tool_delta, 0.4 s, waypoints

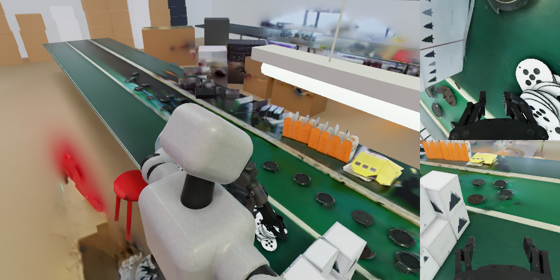R 436 643 196, 54 28 80, 83 1 -56, 72. L 265 792 611, 50 77 -40, -61 64 47, 26. Camera 868, 0 52 85, 100 0 0

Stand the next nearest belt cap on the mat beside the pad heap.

L451495505499489487501
